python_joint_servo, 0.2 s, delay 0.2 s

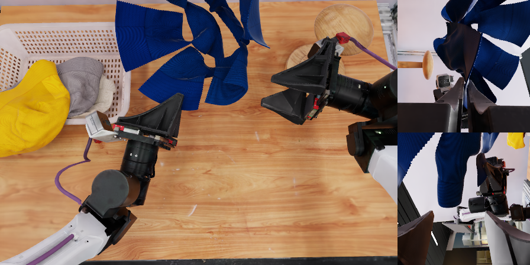R joints 1 96 58 45 -70 108, 373 -128 310, 32 95 4, -19 10 -98, 65. L joints -41 92 36 65 -24 -96, 373 41 273, 95 -26 15, -9 22 97, 4. Camera 149 1 823, 28 0 -96, -2 -100 0
right.servo_j([0.017, 1.675, 1.006, 0.784, -1.229, 1.889])
right.gripper.move(0.065)
left.servo_j([-0.708, 1.602, 0.632, 1.140, -0.425, -1.682])
left.gripper.move(0.004)

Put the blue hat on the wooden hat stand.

right.servo_j([0.158, 1.667, 1.124, 0.519, -1.031, 1.868])
right.gripper.move(0.066)
left.gripper.move(0.000)
